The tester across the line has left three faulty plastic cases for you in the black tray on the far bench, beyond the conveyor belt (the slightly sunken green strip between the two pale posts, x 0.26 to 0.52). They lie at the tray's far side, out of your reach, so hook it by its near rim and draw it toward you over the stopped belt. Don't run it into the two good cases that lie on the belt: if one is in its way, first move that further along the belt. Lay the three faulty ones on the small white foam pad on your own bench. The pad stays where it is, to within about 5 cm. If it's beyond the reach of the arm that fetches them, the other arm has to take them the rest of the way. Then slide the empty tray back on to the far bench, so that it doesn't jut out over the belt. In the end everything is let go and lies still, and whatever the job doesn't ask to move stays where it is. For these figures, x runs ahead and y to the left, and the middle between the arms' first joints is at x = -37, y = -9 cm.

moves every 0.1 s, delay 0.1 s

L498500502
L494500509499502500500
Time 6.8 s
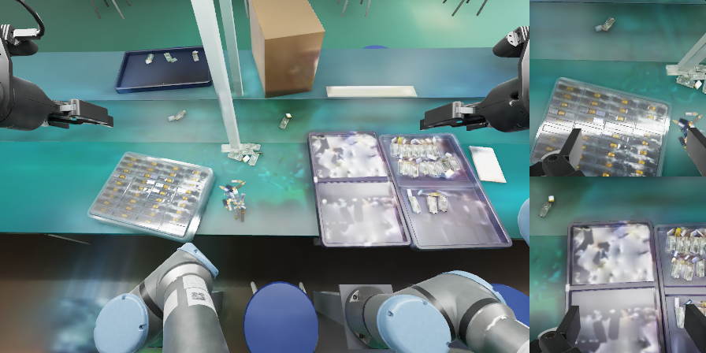C563 R594588326500589546600501499088 L413586327501588548600498501087

L488501520499504500500
L481502533498506501500
L475506544498507501500
L472511555497509502500
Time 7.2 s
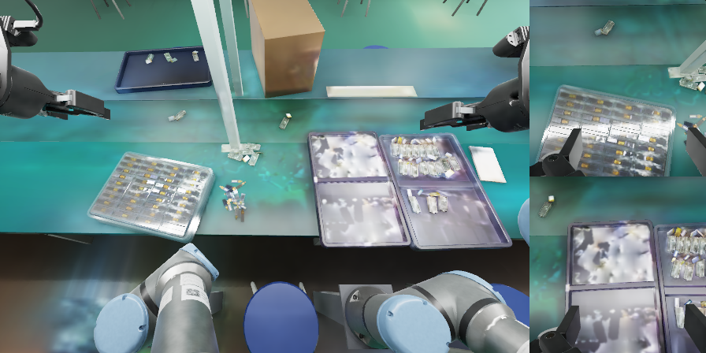C563 R594588326500589546600501499088 L407587338504589546600498495087

L470520564496510501500
L470529573496512502500
L471540581496512501500
L476551586496513502500
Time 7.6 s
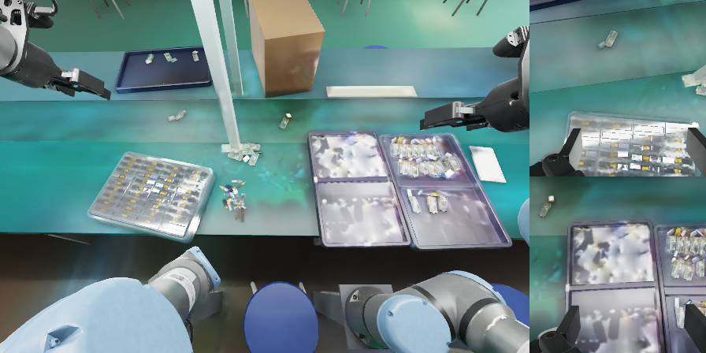C563 R594588326500589546600501499088 L396597363508591541598500481087

L481562588496513502500
L487573588496514502500
L493581585496514502500
L500588580496513502500
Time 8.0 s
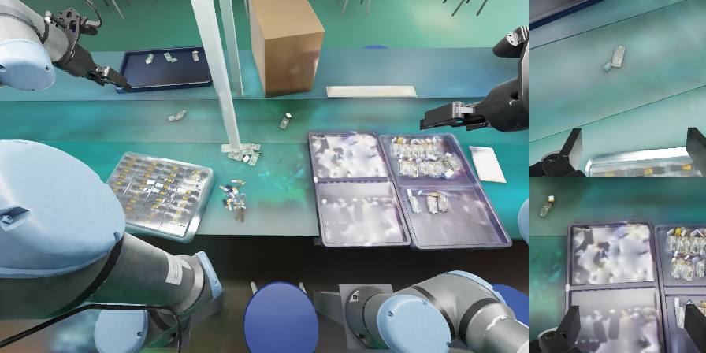C563 R594588326500589546600501499088 L390625398513593534593500463087

L507592572496512502500
L512593562496512501500
L515588552497511501500
L515580542497509501500
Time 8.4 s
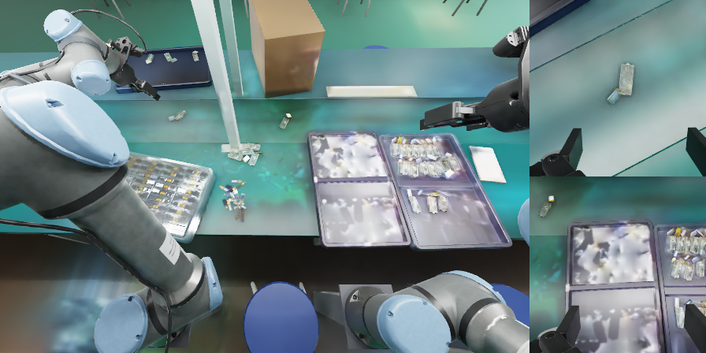C563 R594588326500589546600501499088 L394654418516595528587500451087

L515568533498507502500
L512552523498506501500
L508533513499504501500
L503515506
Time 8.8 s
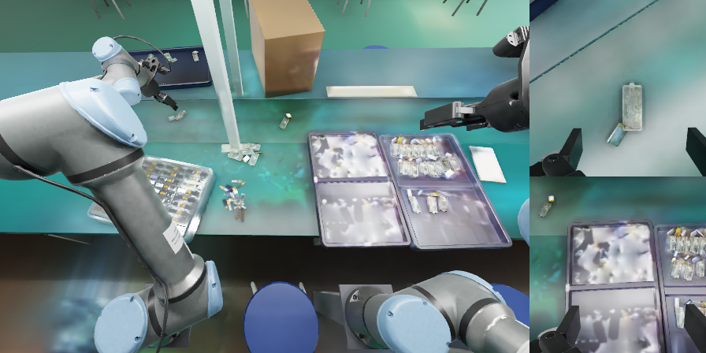C563 R594588326500589546600501499088 L398675427517596524583500445087

L501504502
hold
hold
hold
L501506501500500500460
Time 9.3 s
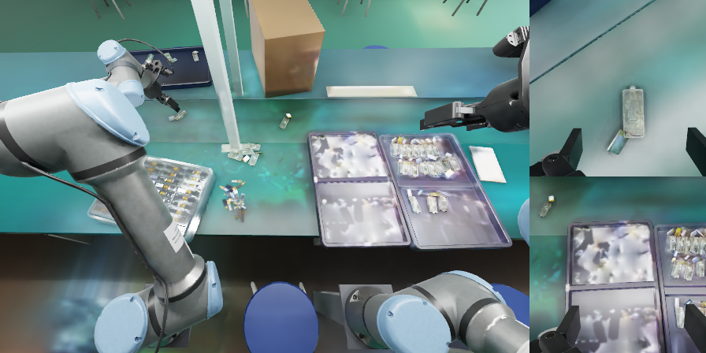C563 R594588326500589546600501499088 L399675427516596524583500444087

L503512503500500500460
L504517503500500500461
L505518503500499500475
L503512502500499500490
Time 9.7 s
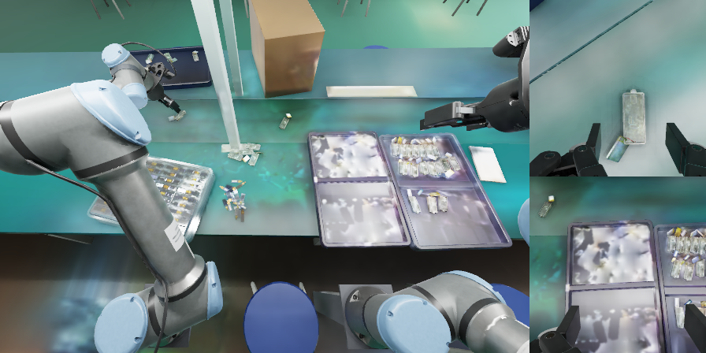C563 R594588326500589546600501499088 L400681429516596525583500445048

L504512502
L503513502
L504516503
L504515502
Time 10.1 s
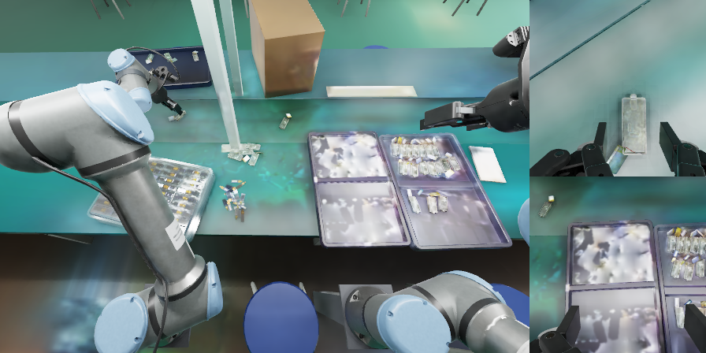C563 R594588326500589546600501499088 L401685430516596525583500445048

L503511502
L502509501
L502509501
L502507502
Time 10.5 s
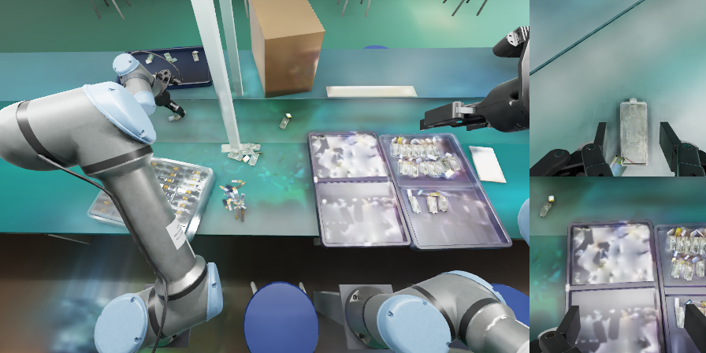C563 R594588326500589546600501499088 L402688430516596525583500445048

L501506501
L500503501
hold
L500501500500500500460
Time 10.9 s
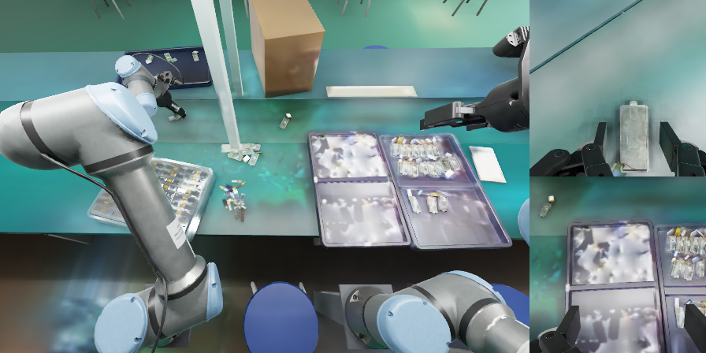C563 R594588326500589546600501499088 L402690430516596525583500445048

L500500500500500500460
L500500500500500500460
L500500500500500500466
L500499500500500500477
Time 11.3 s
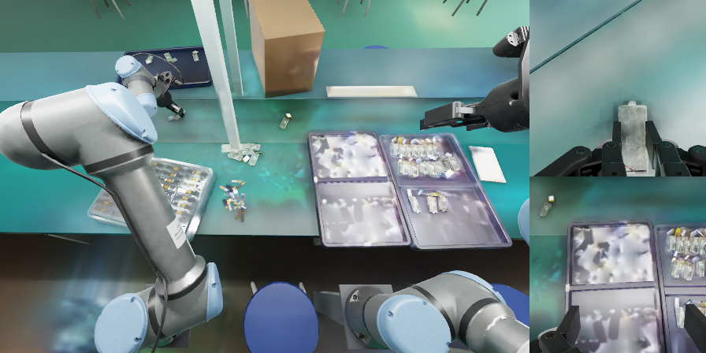C563 R594588326500589546600501499088 L402689431516596525583500445022

L500499500500500500477
L500493500500500500477
L500487500
L500482500
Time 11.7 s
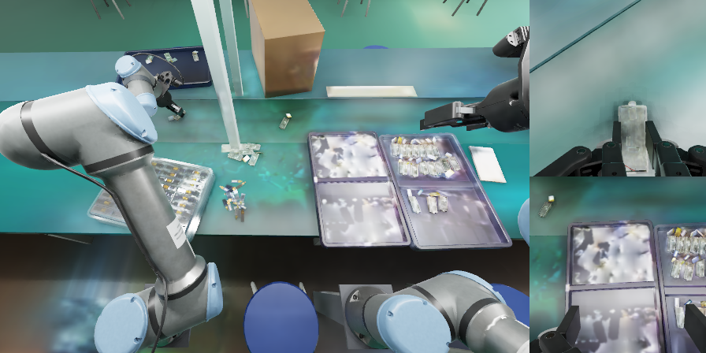C563 R594588326500589546600501499088 L402688430516596524583500445022

L500480501
L500480501
L500485501
L500492500
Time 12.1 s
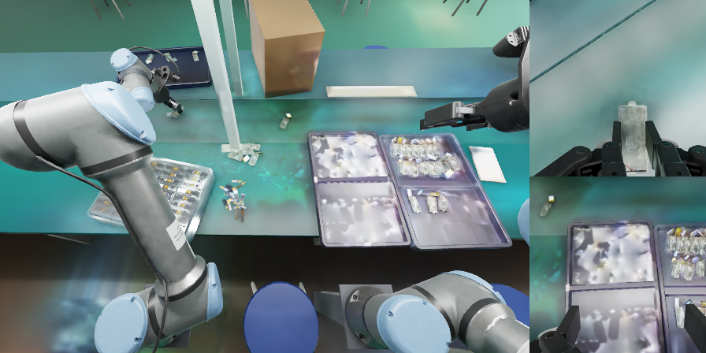C563 R594588326500589546600501499088 L402682430516596524583500445022

L500497500
L500497501
L500497500
L500497500
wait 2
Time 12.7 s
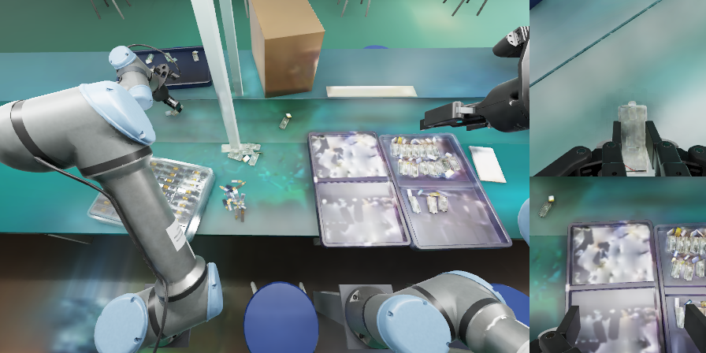C563 R594588326500589546600501499088 L402682431516596525583500445022

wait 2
L488500503500499500490
L456500511500495500490
L410500518500490500490
L368501518500485500490
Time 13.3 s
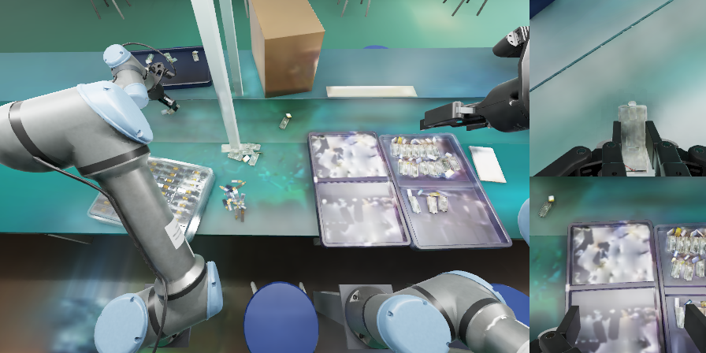C563 R594588326500589546600501499088 L388681434515596526586500450022

L339502509500482500490
L390503502500487500490
L386503491500487499490
L378504479500486499490
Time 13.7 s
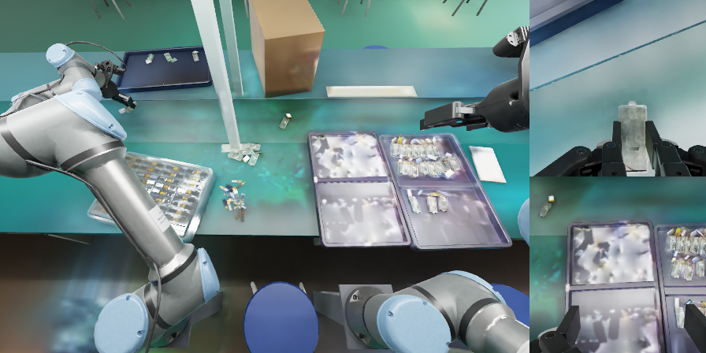C563 R594588326500589546600501499088 L345681435510596528594500465022

L389503481500488500490
L408505475499489500490
L422504474499491500490
L420503472500491500490
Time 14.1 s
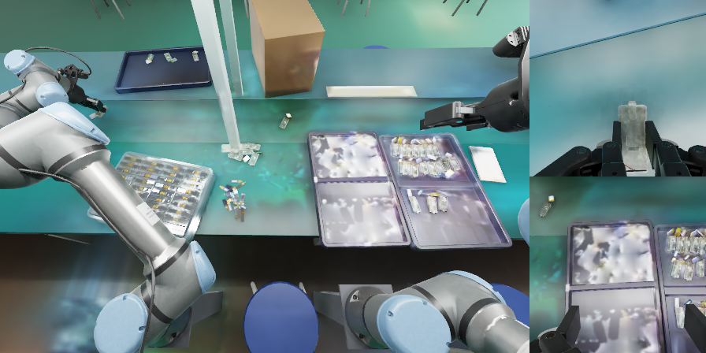C563 R594588326500589546600501499088 L303681426505596529598500481022

L464505485500496500490
L492503497
L499503500
L500502500
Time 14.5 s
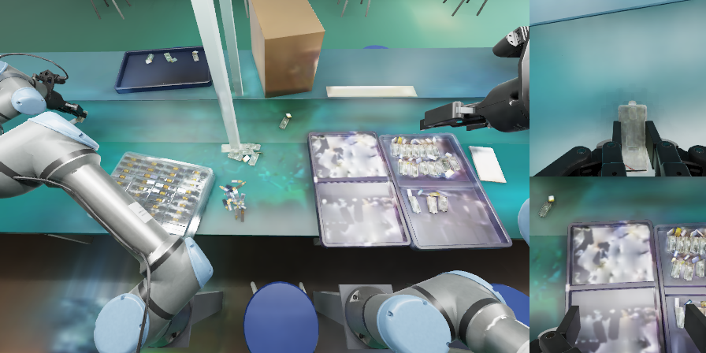C563 R594588326500589546600501499088 L295681423504596529599500485022

L500503500
L500503500
L500502500
hold
hold
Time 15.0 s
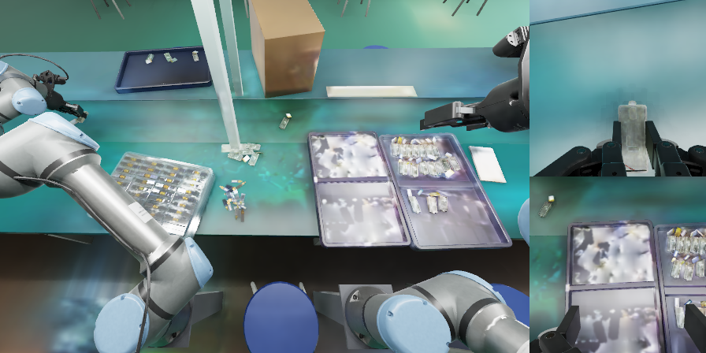C563 R594588326500589546600501499088 L295682423504596529599500485022

hold
L500506500
L500512500
L500517500
L500514500
L501510500
L501508499
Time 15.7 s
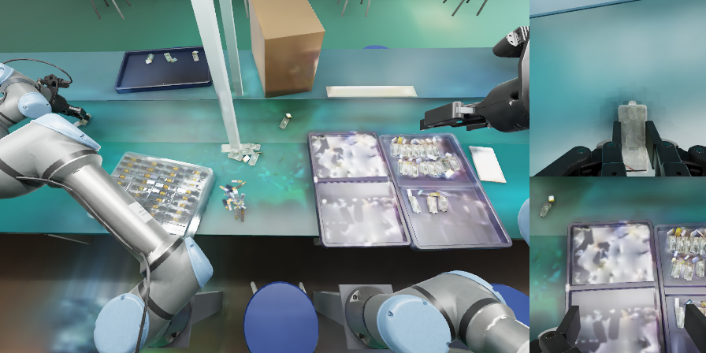C563 R594588326500589546600501499088 L294687423504596529599500485022

L501507499
L501507499
L500504500500500499515
L500503500500500499515
